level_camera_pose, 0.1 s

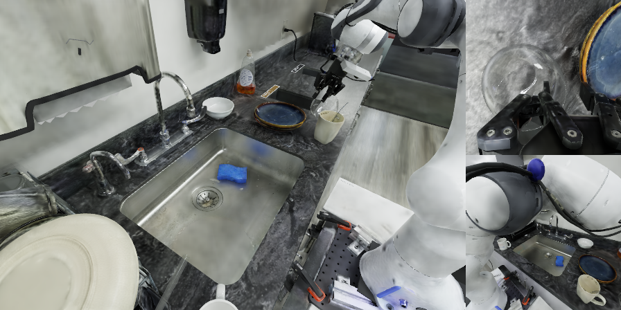R 407 435 921, -34 94 -6, -93 -35 -13, 45. Camera 533, 3 65 76, 100 -5 0
R602609480466594494407465487045

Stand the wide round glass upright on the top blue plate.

R601612482466594496407465487045
